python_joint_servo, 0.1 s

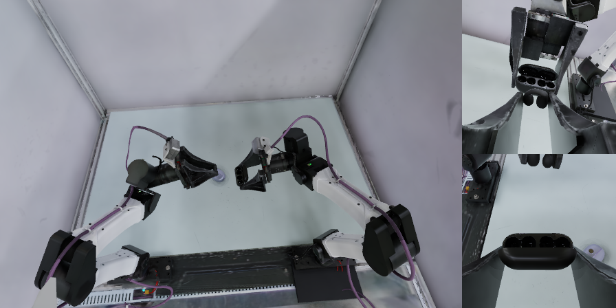R joints 24 69 46 -4 -66 -24, 214 -47 231, -4 98 -18, 100 3 -1, 68. L joints -25 67 30 52 55 -27, 216 41 286, 15 -97 17, -97 -11 23, 26. Camera -186 2 956, 56 -3 -83, -7 -100 -2
right.servo_j([0.424, 1.205, 0.805, -0.070, -1.150, -0.421])
right.gripper.move(0.068)
left.servo_j([-0.443, 1.170, 0.529, 0.915, 0.958, -0.466])
left.gripper.move(0.026)

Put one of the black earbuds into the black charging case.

right.gripper.move(0.027)
left.servo_j([-0.547, 1.286, 0.627, 1.016, 0.838, -0.443])
left.gripper.move(0.018)
